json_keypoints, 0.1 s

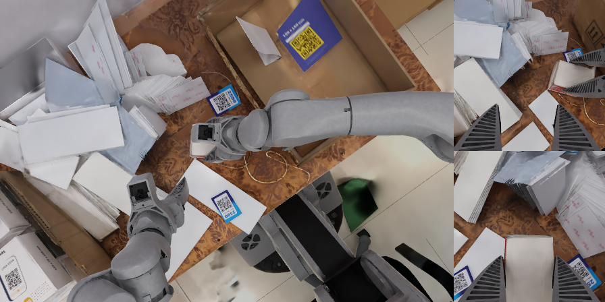R 584 101 110, 23 30 -93, 79 -61 0, 84. L 541 253 222, 32 -12 -94, -33 -94 0, 96. Camera 487 107 1050, 5 -3 -100, -57 -82 0
{"right": {"points": [555.8, 65.2, 221.2, 542.2, 133.0, 110.1, 625.0, 69.7, 110.2]}, "left": {"points": [503.0, 266.6, 335.1, 522.1, 197.9, 222.4, 560.5, 307.7, 222.0]}}

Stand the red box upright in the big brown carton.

{"right": {"points": [556.0, 64.2, 219.4, 553.5, 122.6, 108.0, 613.4, 76.9, 108.2]}, "left": {"points": [503.0, 266.5, 335.1, 522.0, 197.4, 222.4, 560.7, 308.2, 222.1]}}
